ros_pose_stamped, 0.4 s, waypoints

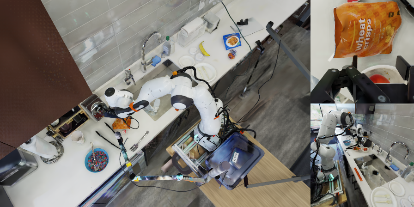R 511 418 296, -2 -2 -100, 75 67 -3, 65. Camera -145 622 1713, 34 -30 -89, -65 -76 0
pose: {position: {x: 0.5109, y: 0.4181, z: 0.2960}, orientation: {x: -0.408, y: -0.913, z: 0.013, w: 0.006}}
gripper: {position: 0.0650}

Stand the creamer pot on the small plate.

pose: {position: {x: 0.4013, y: 0.4756, z: 0.2707}, orientation: {x: -0.366, y: -0.929, z: 0.027, w: -0.059}}
gripper: {position: 0.0539}
